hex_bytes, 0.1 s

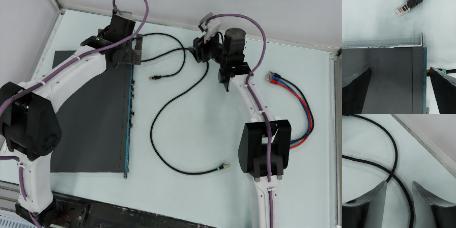R 81 692 483, -62 30 72, 75 -1 66, 40. L -186 691 441, -13 75 65, 98 18 -2, 88. Camera 752, -1 95 30, 100 1 0

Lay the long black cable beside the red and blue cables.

7F68137EB8067E28118BA800800800800800800000
